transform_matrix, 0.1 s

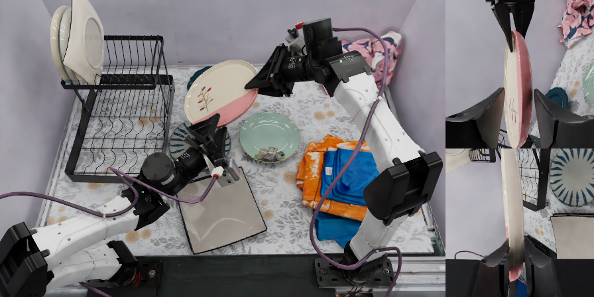R 372 -38 334, 38 76 -52, -3 -55 -83, 13. L 269 38 319, 66 -73 16, -27 -44 -86, 35. Camera -185 18 964, 52 2 -86, 0 -100 -2
right matrix: 0.922 -0.033 0.385 0.372 -0.338 -0.550 0.764 -0.038 0.186 -0.834 -0.519 0.334; gripper: 0.013
left matrix: -0.700 -0.268 0.662 0.269 -0.525 -0.436 -0.731 0.038 0.485 -0.859 0.165 0.319; gripper: 0.035

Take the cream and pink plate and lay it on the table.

right matrix: 0.926 0.002 0.378 0.367 -0.316 -0.545 0.777 -0.034 0.207 -0.838 -0.504 0.348; gripper: 0.000
left matrix: -0.673 -0.304 0.674 0.260 -0.543 -0.415 -0.730 0.045 0.502 -0.858 0.115 0.293; gripper: 0.058
